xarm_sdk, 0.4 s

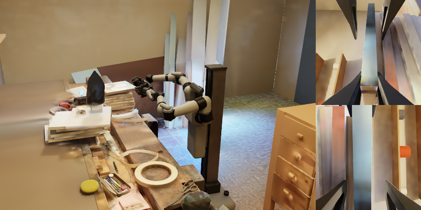R 444 -428 205, 82 57 1, -1 -1 100, 49. L 422 -334 202, 58 -81 -1, -1 0 -100, 19. Base. Camera 868 1955 913, -25 -91 -34, -96 26 0
right.set_servo_cartesian([444.1, -428.0, 204.7, 89.5, -0.2, 124.9])
right.set_gripper_position(465)
left.set_servo_cartesian([421.7, -334.4, 201.6, -90.3, -0.1, -144.6])
left.set_gripper_position(176)
base.move(0.0, 0.0, 0.0)

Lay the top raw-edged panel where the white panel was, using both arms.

right.set_servo_cartesian([444.9, -428.7, 204.4, 89.5, -0.2, 124.7])
right.set_gripper_position(472)
left.set_servo_cartesian([418.8, -335.4, 201.2, -90.4, -0.1, -145.1])
left.set_gripper_position(0)
